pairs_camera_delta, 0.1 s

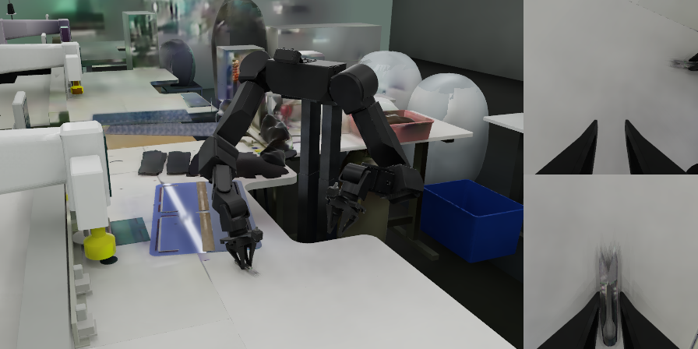R -47 265 1552, 22 98 5, -78 20 -59, 22. L 205 157 1469, -38 92 -13, -76 -23 61, 30. Base. Camera 794, 0 -94 -34

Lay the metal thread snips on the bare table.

R: position x=-3 y=-1 z=+1 rotation rx=+0.9 ry=+0.6 rz=+0.5 grip=+21 | L: position x=+1 y=-1 z=-5 rotation rx=-0.5 ry=-0.2 rz=-0.2 grip=-1 | base forward=+0 left=+0 turn_left=+0.0
